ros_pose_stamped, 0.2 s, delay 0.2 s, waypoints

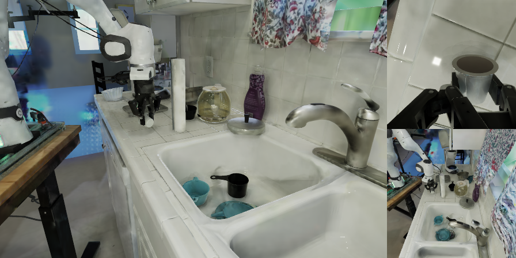R 513 27 52, 0 0 -100, 69 73 0, 39. Camera 675 -878 367, 2 93 -36, 100 -2 0
pose: {position: {x: 0.5133, y: 0.0274, z: 0.0520}, orientation: {x: 0.370, y: 0.929, z: 0.002, w: 0.001}}
gripper: {position: 0.0391}

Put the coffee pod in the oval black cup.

pose: {position: {x: 0.5131, y: 0.0266, z: 0.0991}, orientation: {x: 0.376, y: 0.927, z: -0.001, w: 0.000}}
gripper: {position: 0.0000}
